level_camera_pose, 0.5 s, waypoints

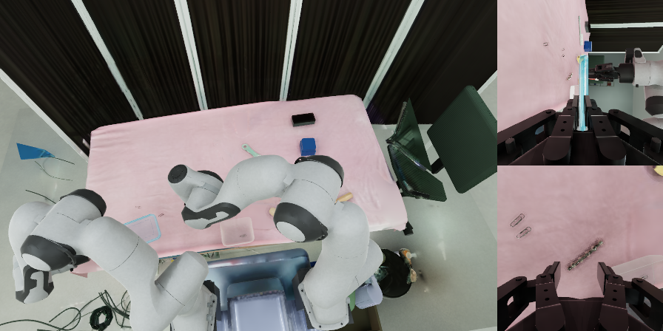R -197 1146 418, 14 99 -1, 98 -14 -12, 44. L -530 1129 292, 90 16 40, 15 -99 7, 7. Camera 1243, -2 88 48, 100 2 0
R451786355514599499598486488044 L367782323590516540515401507007

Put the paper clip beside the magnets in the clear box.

R438793361501600500589499546044 L367782323590516540515401507000
